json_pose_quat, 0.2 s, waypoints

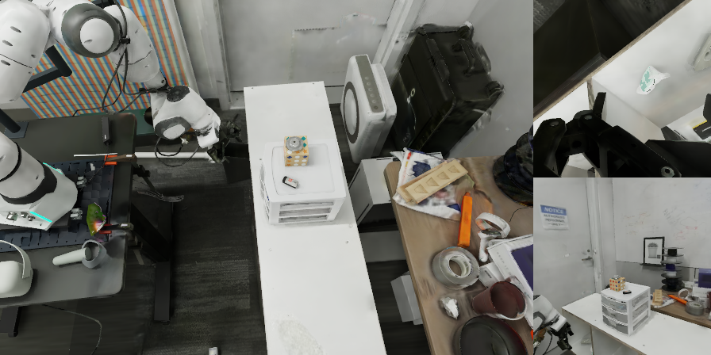R 512 245 170, 41 -6 -91, 57 80 20, 88. Camera 593 -421 1263, 3 45 -89, 100 -6 0
{"arm": {"position": [0.512, 0.245, 0.170], "rotation": [0.206, 0.314, 0.926, 0.039], "gripper": 0.088}}

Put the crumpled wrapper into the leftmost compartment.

{"arm": {"position": [0.469, 0.228, 0.246], "rotation": [0.120, 0.304, 0.945, 0.013]}}
